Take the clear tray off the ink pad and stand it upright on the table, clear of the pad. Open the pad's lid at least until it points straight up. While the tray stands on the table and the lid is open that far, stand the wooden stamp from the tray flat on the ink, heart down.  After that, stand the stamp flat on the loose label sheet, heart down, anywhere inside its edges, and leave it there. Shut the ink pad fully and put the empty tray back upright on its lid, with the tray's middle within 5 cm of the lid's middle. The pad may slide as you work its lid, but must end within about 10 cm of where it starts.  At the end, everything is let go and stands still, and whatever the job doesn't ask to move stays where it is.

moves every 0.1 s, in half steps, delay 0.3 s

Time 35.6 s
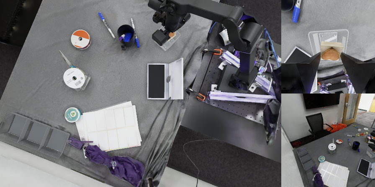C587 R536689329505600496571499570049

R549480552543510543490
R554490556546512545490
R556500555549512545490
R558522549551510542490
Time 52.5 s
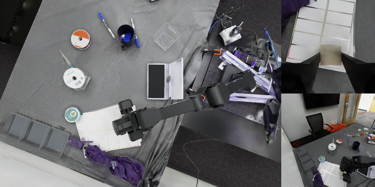C587 R483706225463592488467499594047

R499512502
R500504500
hold
hold
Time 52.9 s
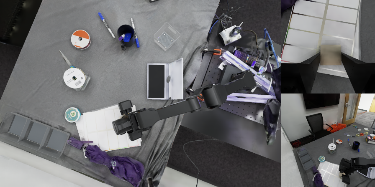C587 R483711225463592488467499594047

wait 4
R500502500500498500521
R500500500500498500521
R500500500500500500515
hold
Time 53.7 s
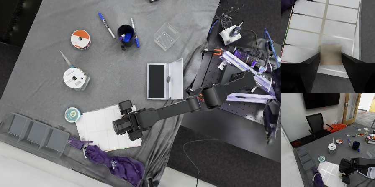C587 R483711225463592488467499594052

hold
hold
hold
hold
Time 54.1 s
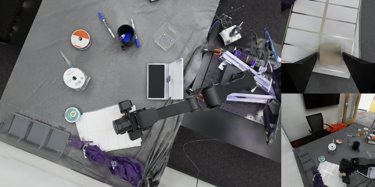C587 R483711225463592488467499594067

R500480500
R500458500
R507448505
R513450509
R534460524502500494495
R555470537504500491495
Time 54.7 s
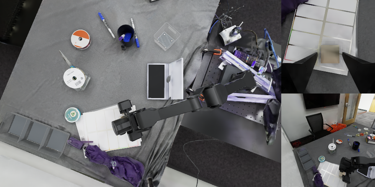C587 R483704225463592488467499594067

R579470554507500487491
R597466564506500485500
R605462570507500483489
R606460571507500483500
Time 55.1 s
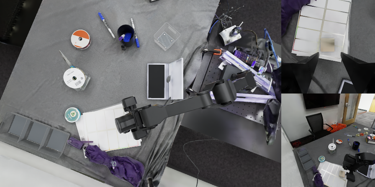C587 R493697232468594490467499594060

R606462571507500483490
R606462571507500483500
R605462570507500483489
R605464570507500483495
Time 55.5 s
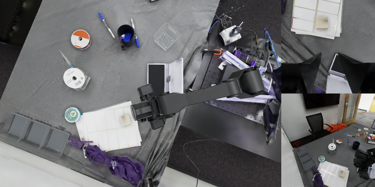C587 R514688246479598495467498594046

R604472574506500485484
R606480576506500485492
R598492573505500486480
R592498568504500488493
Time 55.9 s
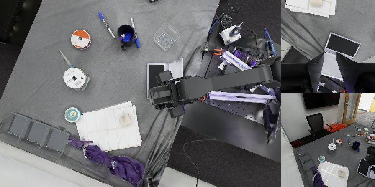C587 R535680260490600499467498594030

R569502552501500491489
R549502538502500494505
R529502521500498497493
R518500513
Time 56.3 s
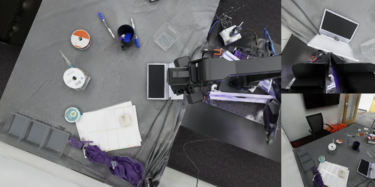C587 R552678274498600501466499594007

R508500506
hold
hold
hold
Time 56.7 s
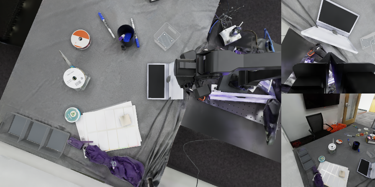C587 R556678277499600501466499594000

R500520500
R497538500
R494558501
R493572500
R488554499
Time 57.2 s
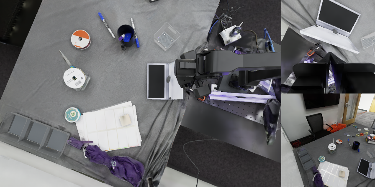C587 R556682277499600501466499594000

R484528498
R464496499
R450480498
R428474500
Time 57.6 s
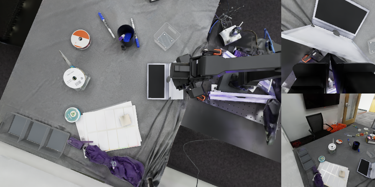C587 R555692277500600501466499594000

R424482500
R420494499
R417504500
R420518499
